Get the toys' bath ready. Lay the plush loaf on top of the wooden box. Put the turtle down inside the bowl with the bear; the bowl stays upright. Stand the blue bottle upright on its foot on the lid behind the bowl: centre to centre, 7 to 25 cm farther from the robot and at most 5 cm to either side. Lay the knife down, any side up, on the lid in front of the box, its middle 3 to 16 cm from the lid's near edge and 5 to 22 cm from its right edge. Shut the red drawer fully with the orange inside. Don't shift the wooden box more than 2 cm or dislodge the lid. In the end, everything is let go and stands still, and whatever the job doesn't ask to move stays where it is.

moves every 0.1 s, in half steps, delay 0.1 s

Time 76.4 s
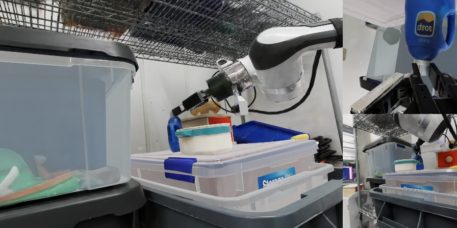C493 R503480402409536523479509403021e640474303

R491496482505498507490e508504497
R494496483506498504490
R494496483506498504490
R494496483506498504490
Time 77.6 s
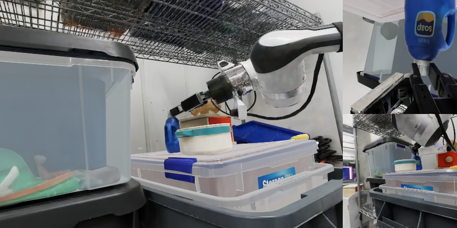C493 R502480400408531523479510403020e641476303

R500496500
R498496501
R497496499
R497496499
R497496499
R497496499
R498496501
hold
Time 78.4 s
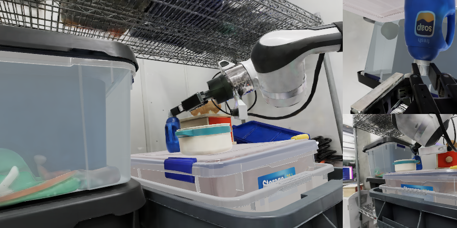C493 R502480400408531523479510403020e641476303

hold
hold
hold
hold
R500502500499500498530
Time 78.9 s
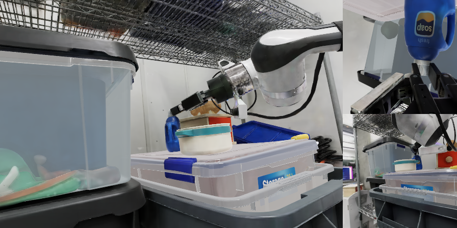C493 R502479400408531523479511403020e641475303

R500502500499500498530
R500502500499500498530
R498500501499500498522
R522492496499500498513
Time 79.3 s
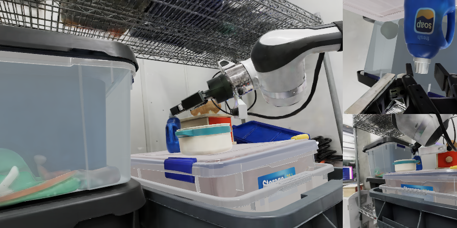C493 R502480399408531523480510403041e642475303

R544482492
R565462487499500498512
R580446481499500498512
R584434474500500500536e562462454
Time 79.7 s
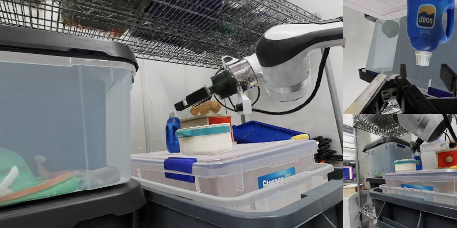C493 R507476400408531523480511403057e644475302

R580428469499500498526e559458451
R554454474499500498526
R529478479501500496517
R510500486499500496509
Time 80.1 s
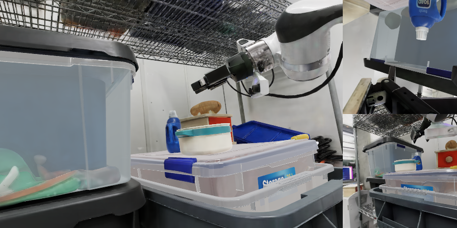C493 R518465397407530523479511403084e651471297

R500510489
R501510491
R502508495
R505508496
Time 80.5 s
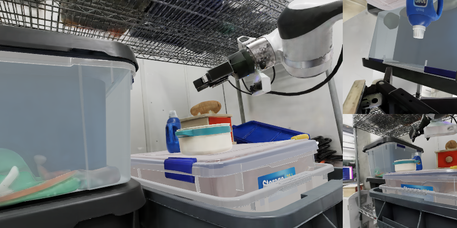C493 R518464396408531522480511403088e652470296

R506508500
R506506500
R504504501
hold
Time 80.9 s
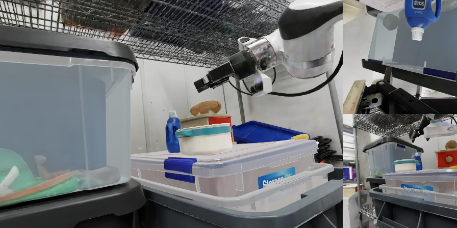C493 R518465396408531522480510403088e652470295

hold
hold
R499498503
R499498503
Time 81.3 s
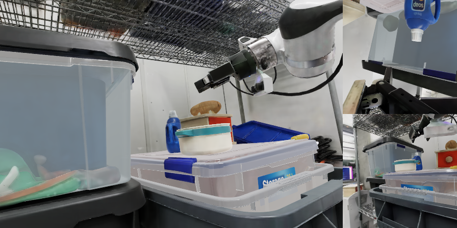C493 R518465395408532522480510403088e653469295

R499498503
R499498503
R499498503
R499496503
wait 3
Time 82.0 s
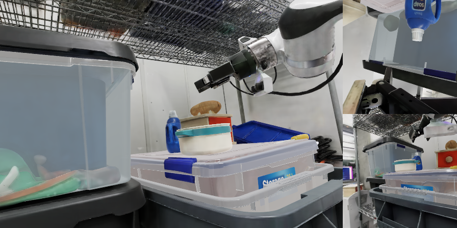C493 R518465396408532523480510403088e653469295

hold
hold
hold
hold
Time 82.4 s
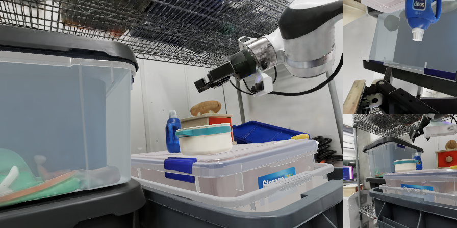C493 R518465396408532523479510403088e653469295

hold
hold
hold
hold
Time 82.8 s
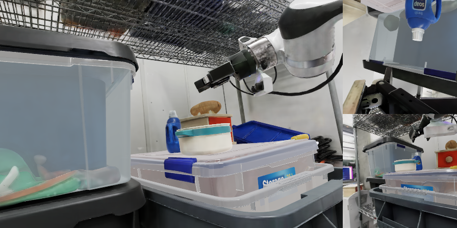C493 R518465396408532523479510403088e653469295

hold
hold
hold
hold
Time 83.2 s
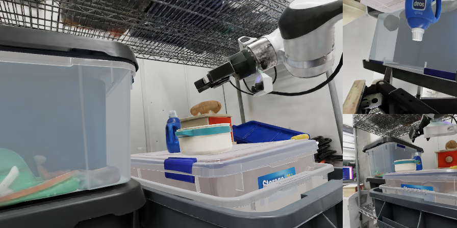C493 R518465396408532523480510403088e653469295

done
